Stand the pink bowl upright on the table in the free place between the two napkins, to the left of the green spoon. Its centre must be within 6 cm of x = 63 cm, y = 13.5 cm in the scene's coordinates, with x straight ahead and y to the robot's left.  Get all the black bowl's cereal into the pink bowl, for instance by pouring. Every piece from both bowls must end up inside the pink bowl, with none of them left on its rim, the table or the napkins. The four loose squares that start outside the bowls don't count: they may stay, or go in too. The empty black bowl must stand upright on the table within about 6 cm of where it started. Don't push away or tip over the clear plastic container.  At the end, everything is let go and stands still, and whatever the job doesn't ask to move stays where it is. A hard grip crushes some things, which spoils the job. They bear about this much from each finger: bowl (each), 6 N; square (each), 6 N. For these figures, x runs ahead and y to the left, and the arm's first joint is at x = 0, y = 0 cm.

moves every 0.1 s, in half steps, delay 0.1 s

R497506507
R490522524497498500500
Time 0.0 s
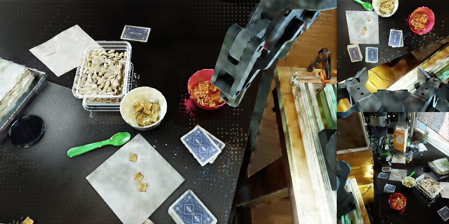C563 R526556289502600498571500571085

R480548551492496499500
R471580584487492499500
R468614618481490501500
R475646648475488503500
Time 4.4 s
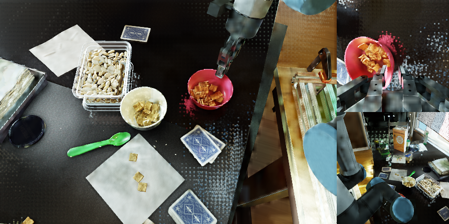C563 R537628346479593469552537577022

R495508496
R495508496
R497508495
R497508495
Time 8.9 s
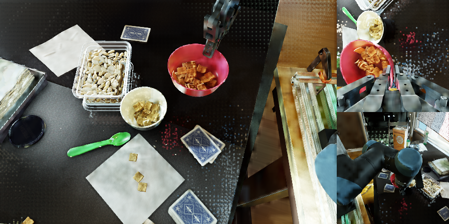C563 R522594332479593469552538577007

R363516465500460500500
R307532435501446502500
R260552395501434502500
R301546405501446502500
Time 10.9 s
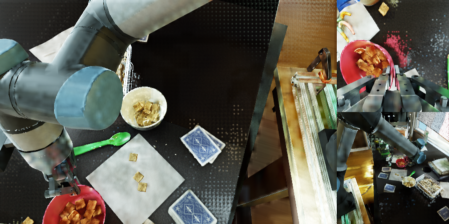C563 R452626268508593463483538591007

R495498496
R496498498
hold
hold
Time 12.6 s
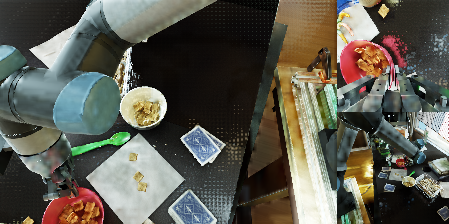C563 R451628268507593463482537591007

R504512499
R504512499
R504512499
R504512499
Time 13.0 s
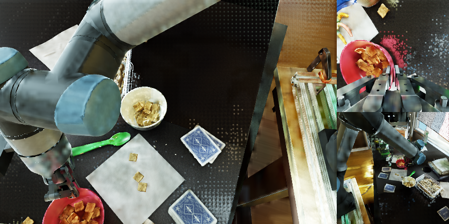C563 R451629268507593463482537591007

R504514499
R504514499
R504512499500500500515
R504510499500500500515
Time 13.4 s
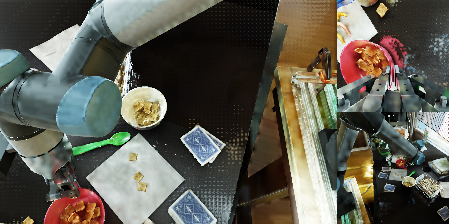C563 R451630268507593463482537591007

R504508499500500500515
R504506499500500500515
R504506499
R504506499
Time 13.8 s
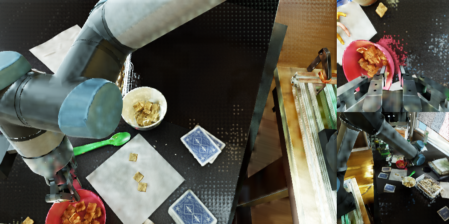C563 R451630268507593463482537591022

R503504500
hold
hold
hold
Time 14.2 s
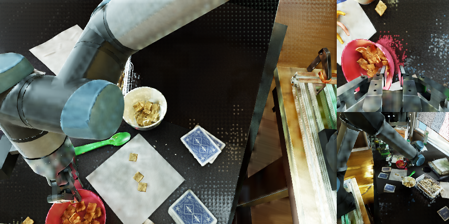C563 R451631268507593463482537591022

R496470512
R496440525
R503420532
R509406537
R509424530
R506444523
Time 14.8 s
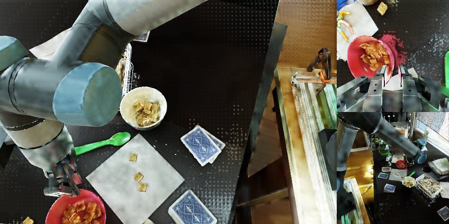C563 R453623271508593463482538591022

R503462515
R499476508
R497484507
R498488504
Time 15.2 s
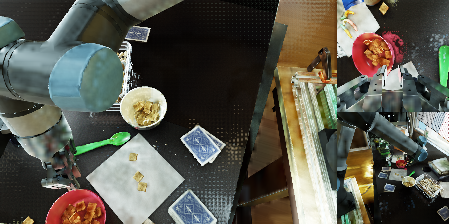C563 R453620272508593463482538591022

R497492502
R497496502
hold
hold
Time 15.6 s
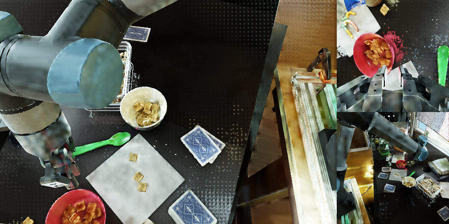C563 R453618273507593463482537591022

hold
hold
hold
R500504497
R500504497
R500504497
R502504499
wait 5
R503500500
R505500507500496503500
R509498516500492507500
R514496527501484512500
R522494541501478519500
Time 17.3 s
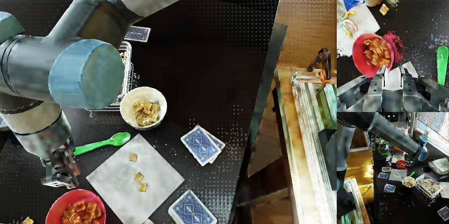C563 R453619274507593463480537591022

R528490554503472525500
R536490565505464531500
R544488572507458534500
R551488579509454537500
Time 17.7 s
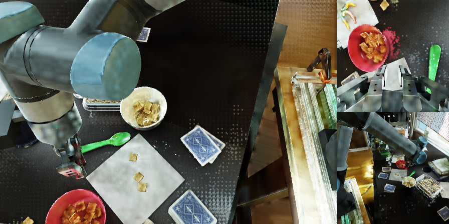C563 R456619279503593465467534588022

R557486584512448541500
R565486589516444543500
R572486591518442543500
R578486589521438544500
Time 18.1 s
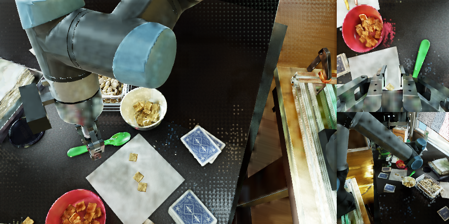C563 R464617289493595469442522578022

R584488588526436543500
R589488584527436542500
R591490580530436540500
R594490574534436537500
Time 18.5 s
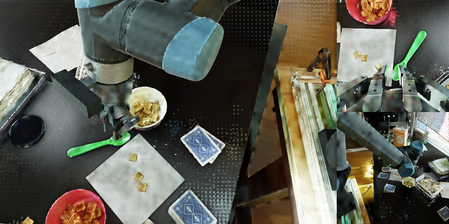C563 R472617298485595474423505564022

R594490568535436536500
R594492564537438532500
R592492557538440530500
R589494550537442525500
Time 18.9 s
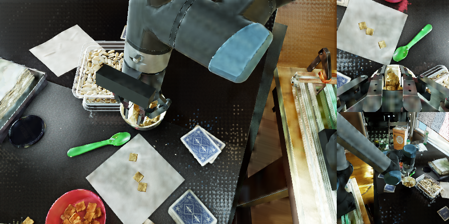C563 R483616306476595482410485540022

R584494543536446523500
R580494537535450519500
R572496530533456516500
R564496525529462514500
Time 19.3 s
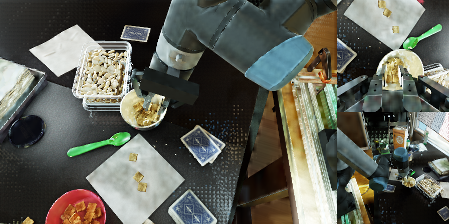C563 R495615312469595491405470513022

R554496521525468512500
R543496516520474508500
R532496511516482506500
R520498508510488503500
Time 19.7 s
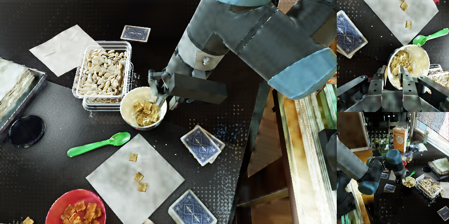C563 R501615314466594496406466497022

R513498505507494503500
R508498504
R505498504
R502498503
